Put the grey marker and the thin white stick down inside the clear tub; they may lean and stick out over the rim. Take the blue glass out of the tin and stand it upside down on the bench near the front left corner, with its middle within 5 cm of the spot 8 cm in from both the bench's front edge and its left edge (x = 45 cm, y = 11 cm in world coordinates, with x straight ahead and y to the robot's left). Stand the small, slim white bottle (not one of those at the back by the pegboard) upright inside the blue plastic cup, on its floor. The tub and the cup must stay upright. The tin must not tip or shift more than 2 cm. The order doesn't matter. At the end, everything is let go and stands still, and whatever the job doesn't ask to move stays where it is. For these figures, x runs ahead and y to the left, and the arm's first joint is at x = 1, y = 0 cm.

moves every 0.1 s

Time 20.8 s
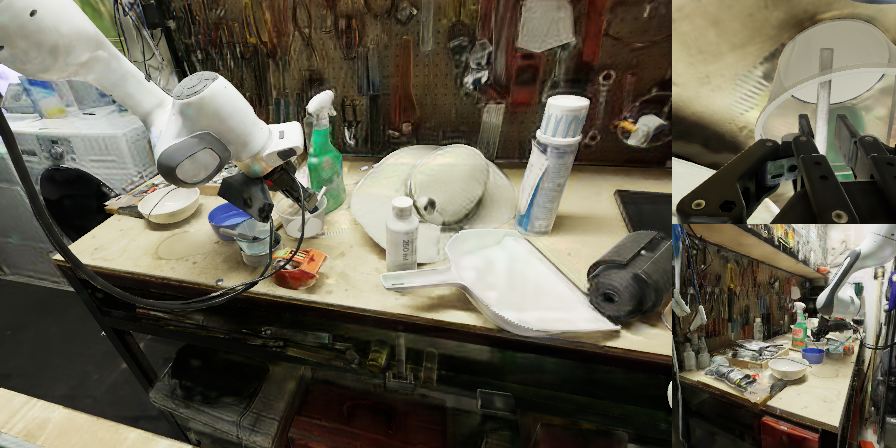C534 R479601413536586536430499572024e387480333

R498499497
R498499497
R498499498
R498498499
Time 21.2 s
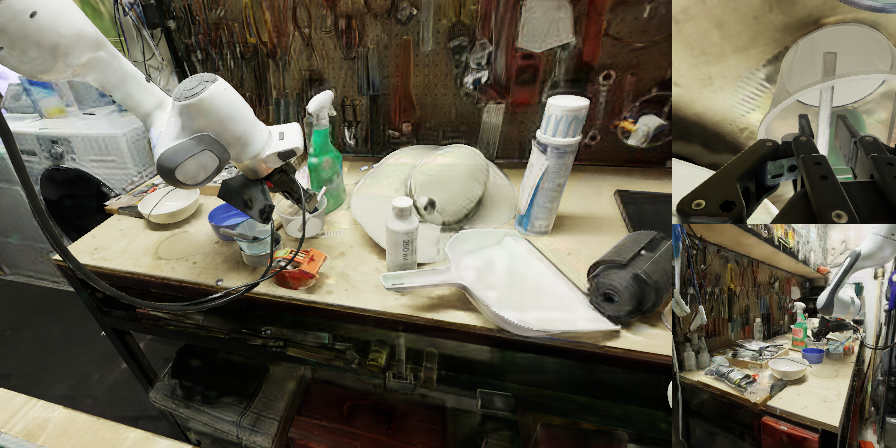C534 R478602412536586536429500571024e387480333

R498498499
R496477496499500501500
R493458493498500502500
R482452483494499506500
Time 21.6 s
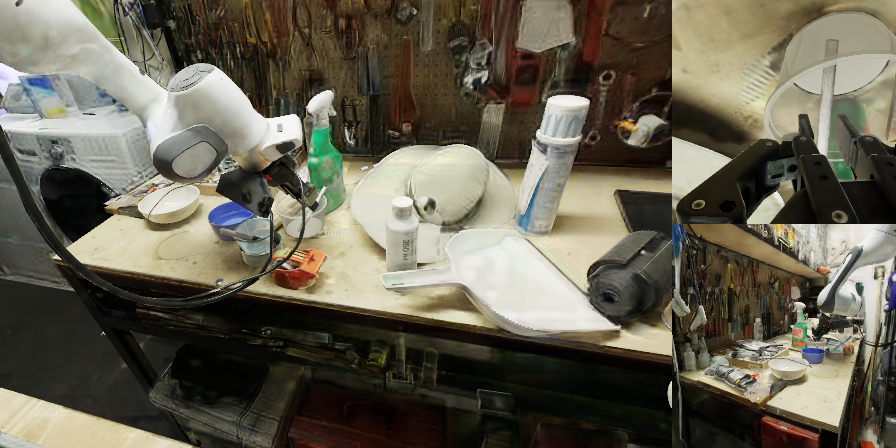C534 R479596412536586535429501570024e384478331

R470454473491498510500
R462464464488498512507
R460474459487498513507
R464482461487499512505
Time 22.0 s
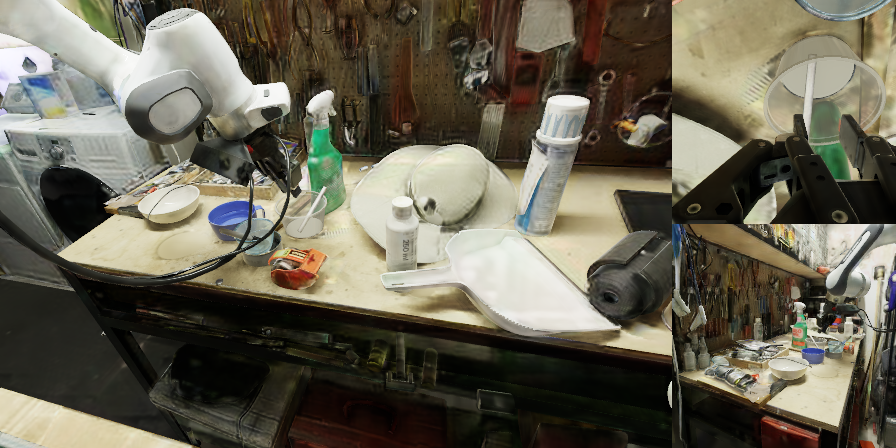C534 R470585404526592528425500567031e376470320

R466485462488499511512
R467485462487499510512
R469485463488500509511
R469483462487500509500
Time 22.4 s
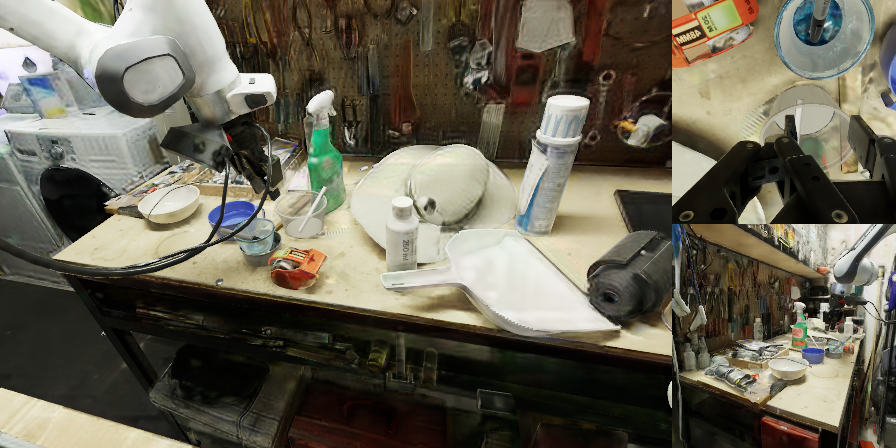C534 R460580395515597519423499563043e371467311

R470483462487500509500
R473483463488500508500
R482487471491501505500
R486489473491502504500
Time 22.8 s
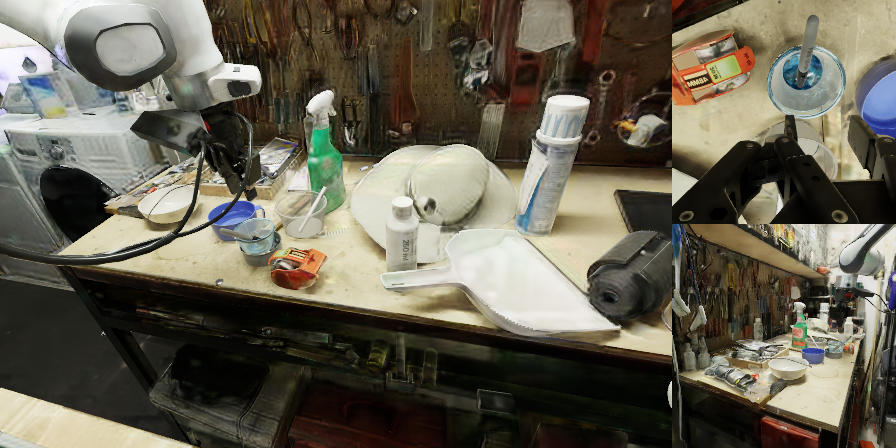C534 R451576387507599512421498561043e367465304

R488492475491502504500
R490493476491502504500
R493493479492502503500
R495493481493503502500
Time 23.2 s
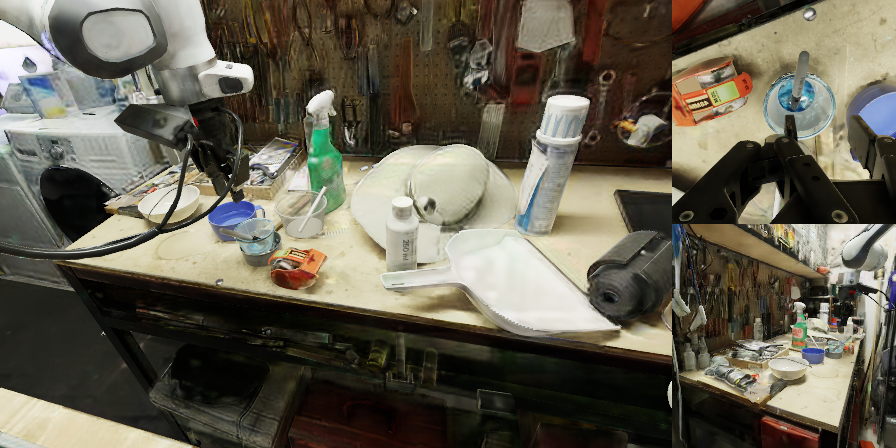C534 R447574383502600507420497560043e365465301

R497493482493503501500
R498494483493503501500
R498494483493503501500
R498494483493503501500
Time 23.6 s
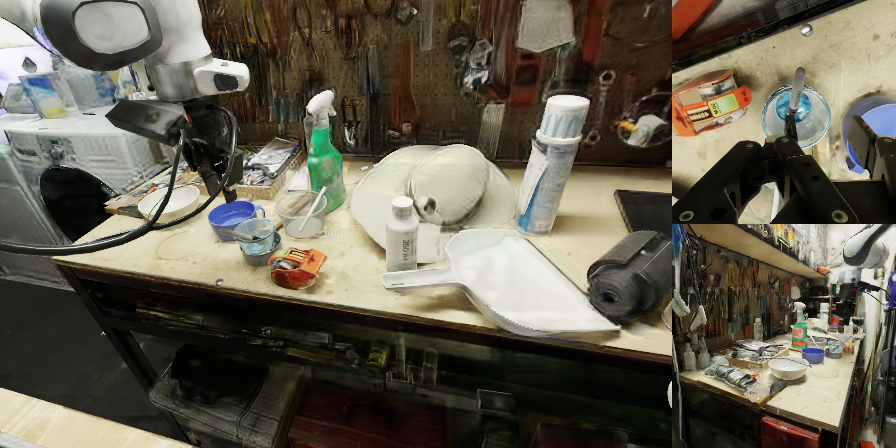C534 R445573381499600505419497559043e364464300

R499495485494503500500
R502495487494503500500
R503496489495503499500
R504497490495503499500
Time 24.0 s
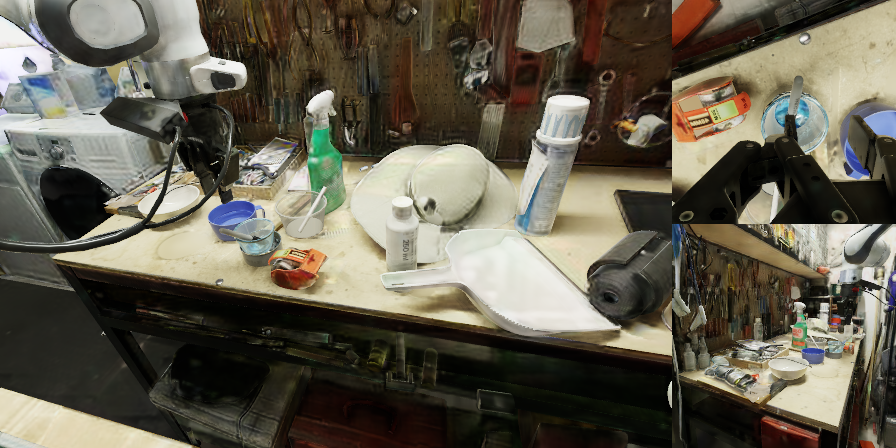C534 R444572379498600504419496559043e363464299

R505498490495503499500
R505498490495503499500
R505498493496503499500
R504497497498503499500
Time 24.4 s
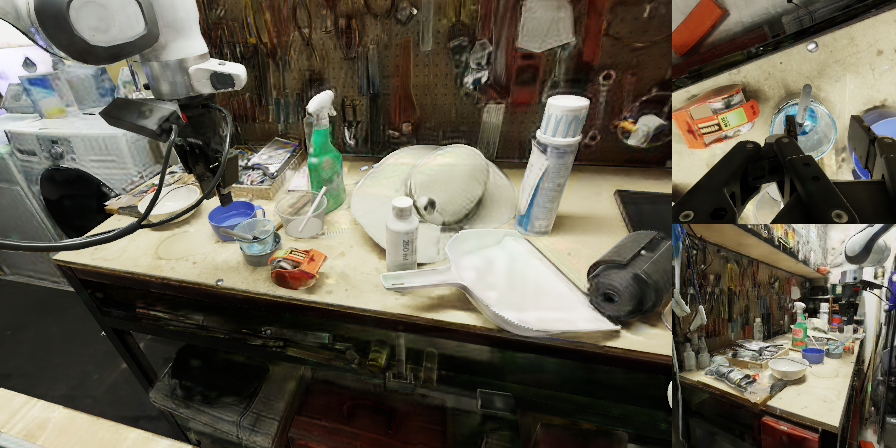C534 R444572377499600500420499560043e363464298

R503497500
R502498501
R501499501
hold
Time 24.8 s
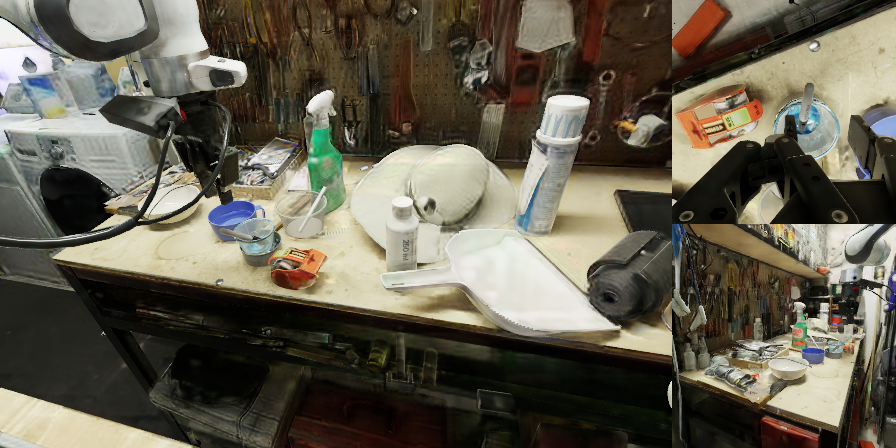C534 R445571377500600500421500561043e364464299

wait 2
R501516500500498500500
R501531499
R501532499500497500500
R502542500501496500500
R503547501501494499500
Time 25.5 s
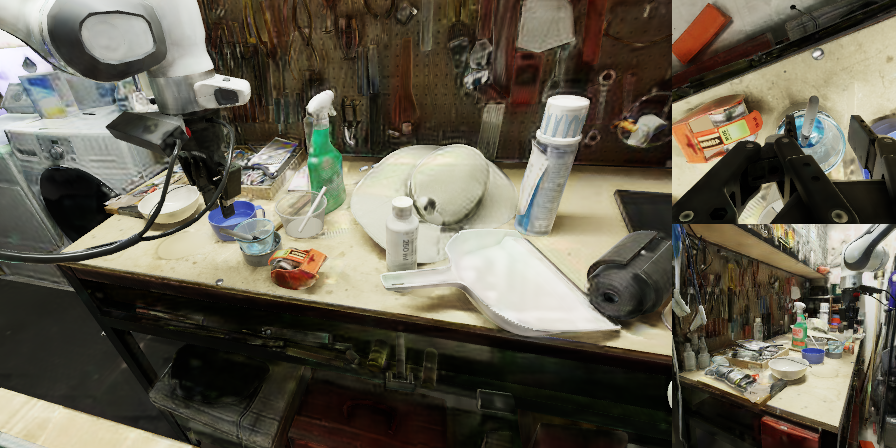C534 R444579376499600498421501561043e365465301

R503539501502495499500
R502532502502496499500
R502525503503497500500
R502518504504497500500
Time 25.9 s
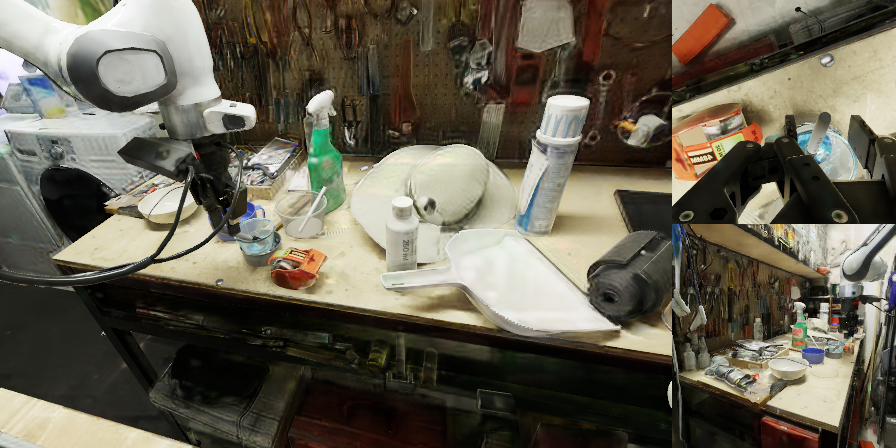C534 R445587375499600496419502559043e368465305

R501515504504498500500
R501511504504498500460
R500509504504498500460
R500508505504498500460
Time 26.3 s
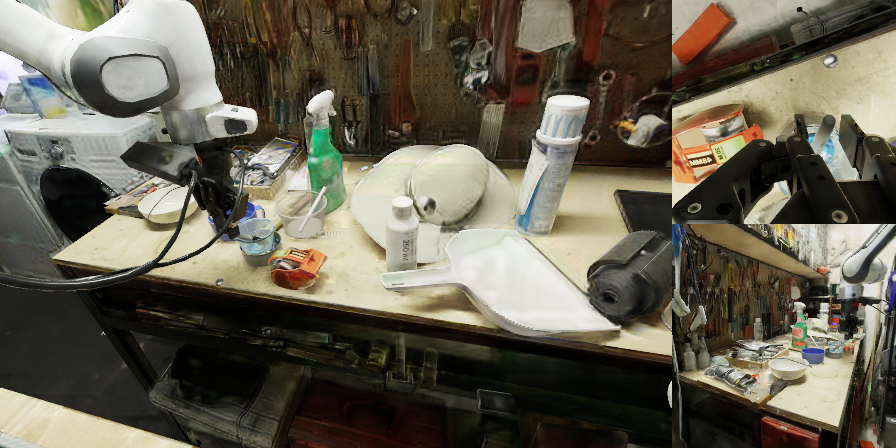C534 R445588375500600496419502559025e368465306

R500508504504498500471
R500508504504498500481
R500507503504499500491
R499506502503499500492
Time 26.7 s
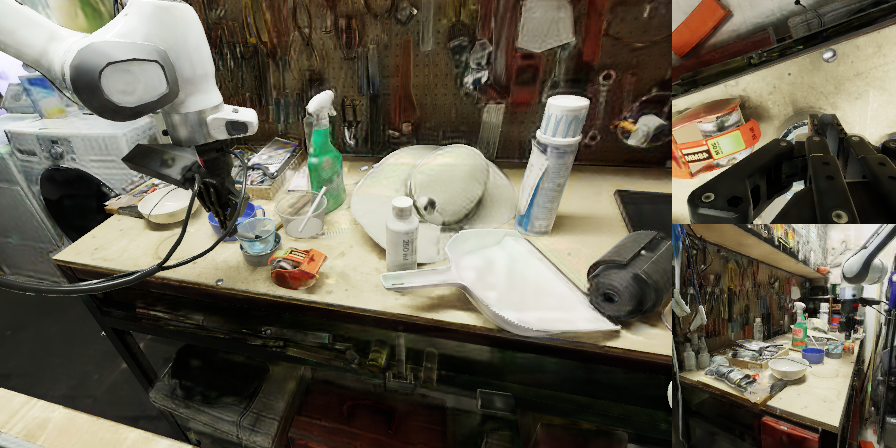C534 R445589376500600499418501558009e368465306

R498506500501500500492
R498506500501500500492
R498506499
R497506499
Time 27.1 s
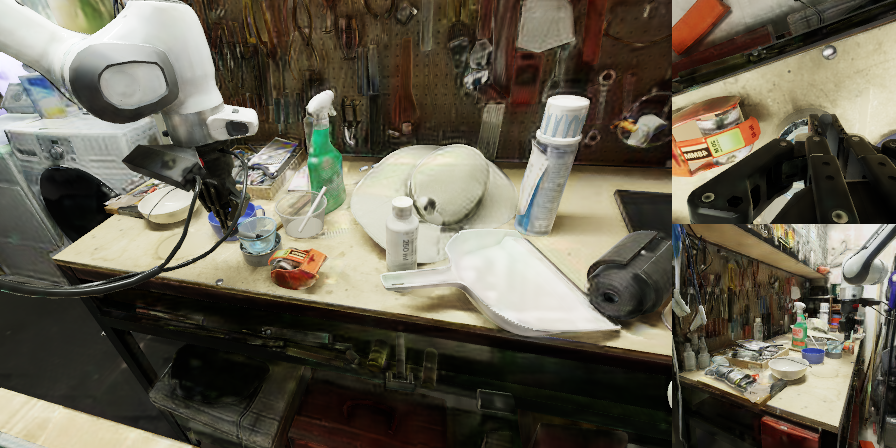C534 R446589376500600500418500558009e368465306

R497505499
R497505499
R497484499
R497463499500501501492
R504447509500503501492
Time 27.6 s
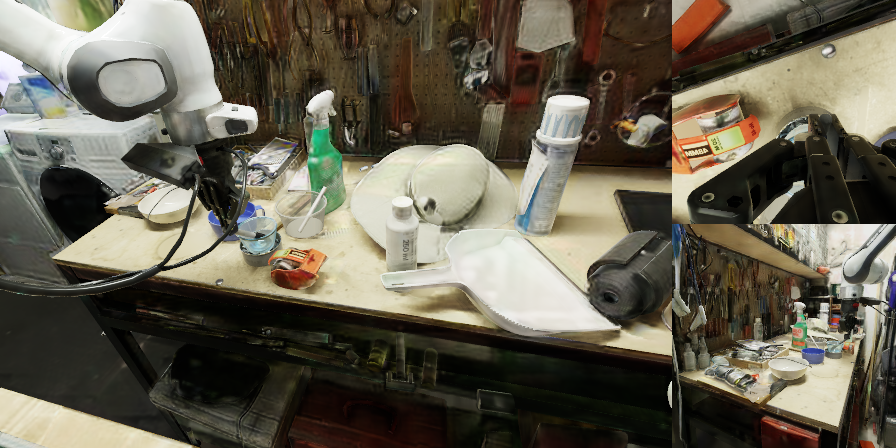C534 R446586377500600500418500558009e368465305

R510434519499505501492
R515439529499507501492
R517450535498508501492
R517464535497508501492
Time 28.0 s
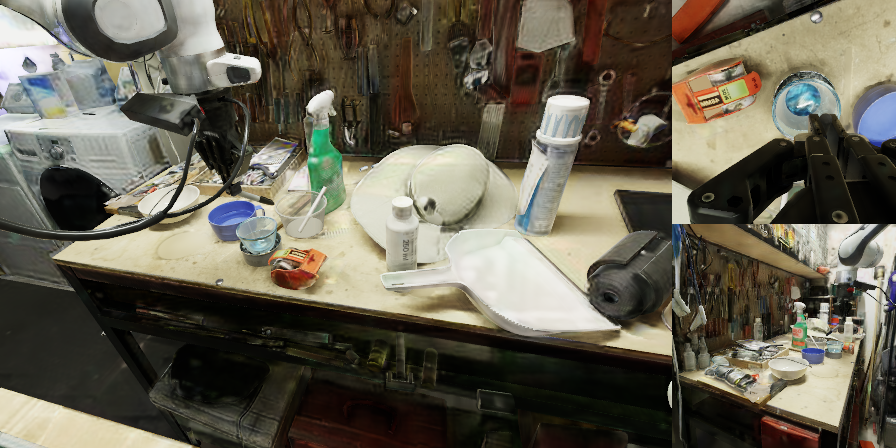C534 R450570384501600503420499561009e367465305

R520482538496508502492
R523495540496509502492
R524502540496509502492
R519503530496507502492
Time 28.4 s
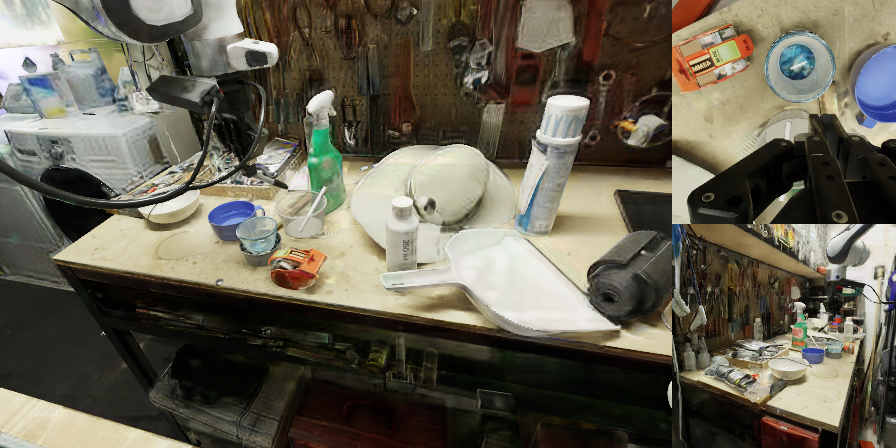C534 R456569395501600503424499565009e371467313

R515503526496506502492
R512502522497506502492
R510500520497506502491
R508500517497506502492
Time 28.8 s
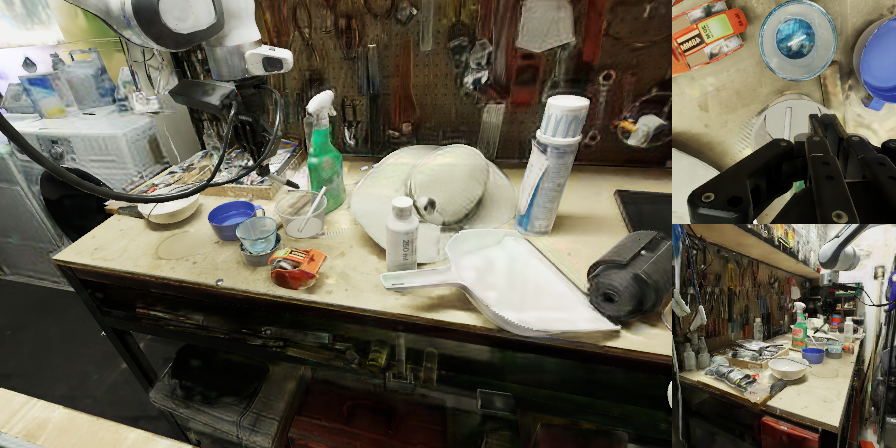C534 R460572400501600502426499567009e375470320

R507499515497505502491
R505498513497505502492
R504497512498504502492
R503497511498504502492
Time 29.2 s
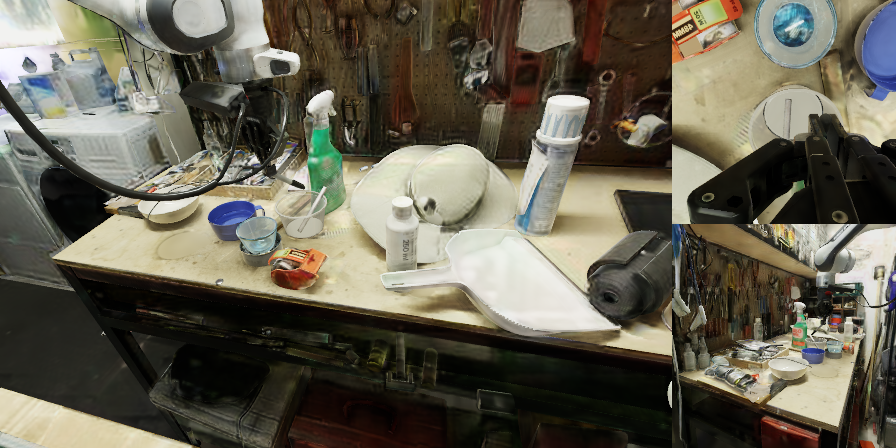C534 R462574404501600502427500568009e377472324

R503497510498504502492
R503497509498504502492
R501496507498504502492
R500494505498504502492
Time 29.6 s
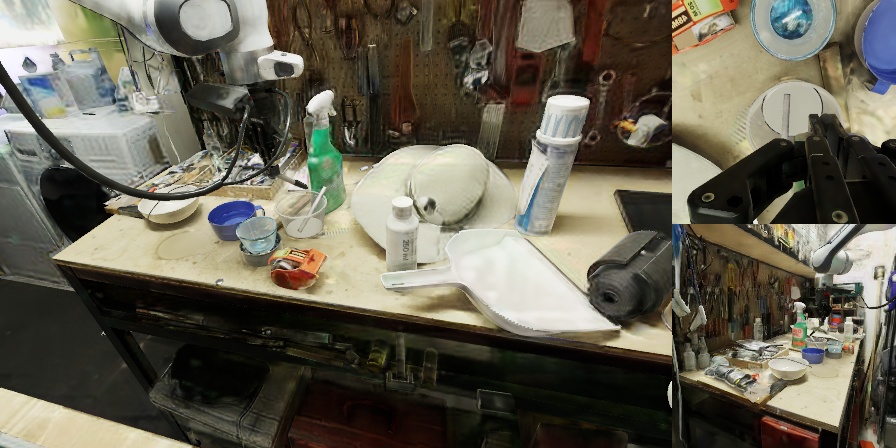C534 R463575406501600502428500569009e378473326

R499493504498504502492
R499492503498503502492
R498493502498503502492
R498493502498503502492
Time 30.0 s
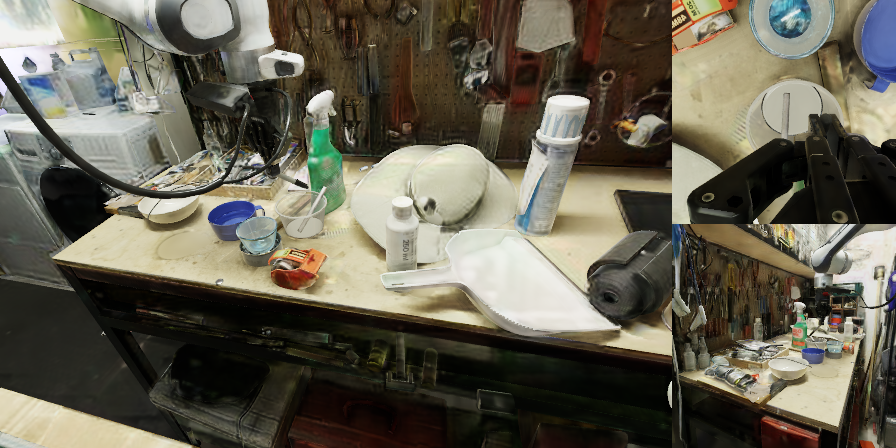C534 R463574406501600501428500570009e378473327

R499494502498503502492
R500496501
hold
hold
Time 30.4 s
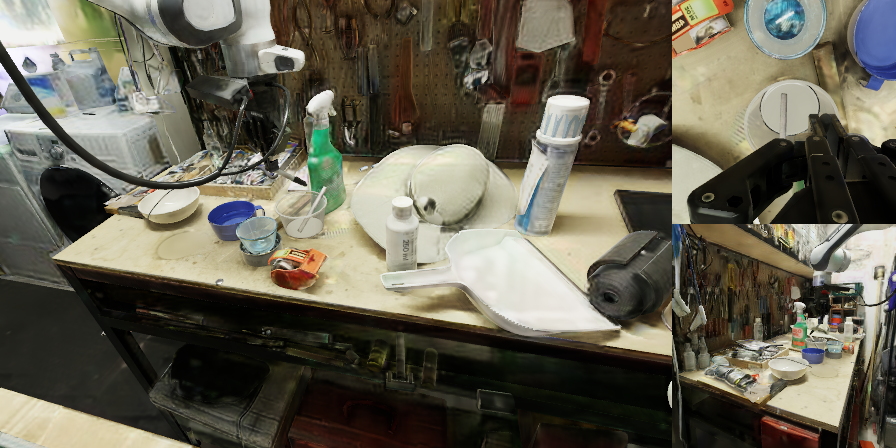C534 R463573407499600500430499571009e378474327

R501501499
hold
hold
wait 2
R496514502500507499492
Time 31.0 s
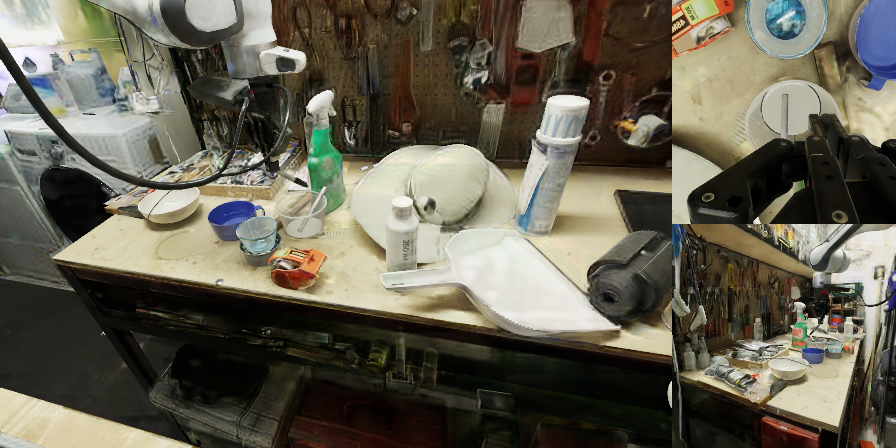C534 R463573407499600500431499572009e379474328

R492528505500515499492
R492528505500513499492
R494537505501508499492
R497543504502504498492
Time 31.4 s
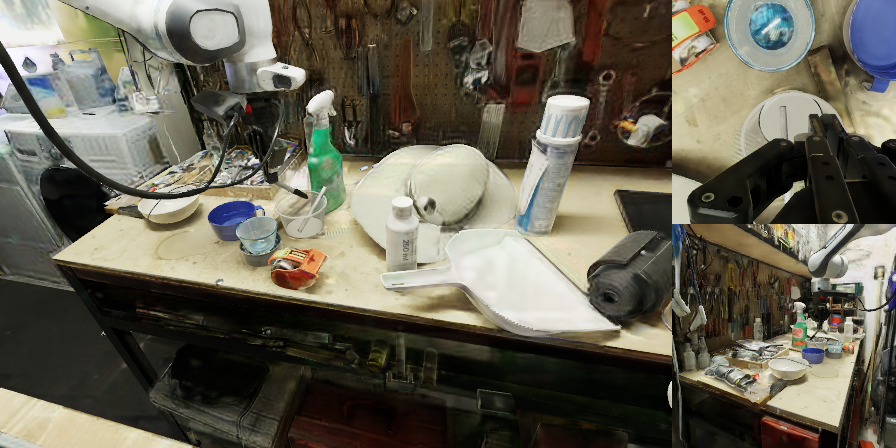C534 R461581408498600498439500579009e380476330

R498548503502502498492
R499539502
R499530502
R499520502503501498492
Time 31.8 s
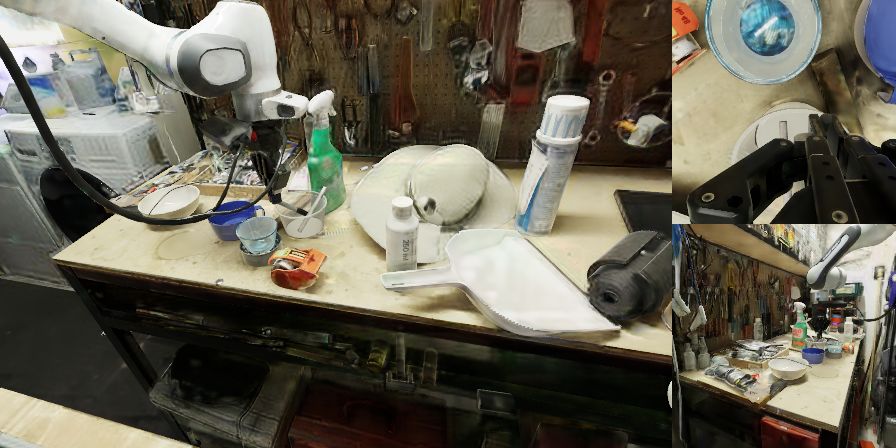C534 R461592408498600497440501580009e381478334

R499513502503500498492
R499509502503500498492
R499506501503500498522
R499506501503500499522
